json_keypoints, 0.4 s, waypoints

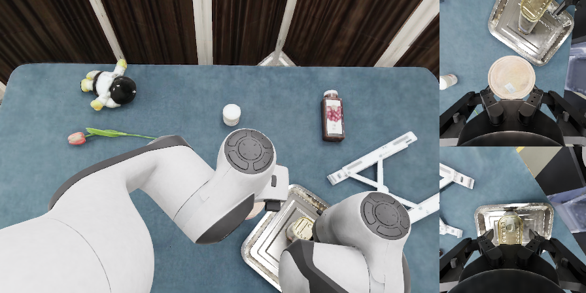R 332 -220 84, 0 2 -100, -81 58 1, 85. L 399 -24 133, 3 1 -100, -100 0 -3, 74. Camera 236 2 843, 38 3 -93, 10 -99 1
{"right": {"points": [331.9, -222.4, 203.9, 374.2, -250.9, 83.3, 289.3, -190.0, 84.4]}, "left": {"points": [395.5, -24.7, 252.6, 351.6, -23.6, 131.5, 445.4, -24.0, 133.8]}}

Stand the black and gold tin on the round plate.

{"right": {"points": [333.7, -217.7, 188.5, 376.5, -248.3, 68.6, 291.5, -187.2, 68.3]}, "left": {"points": [395.5, -24.9, 252.7, 371.7, -24.0, 132.0, 425.4, -24.1, 133.4]}}
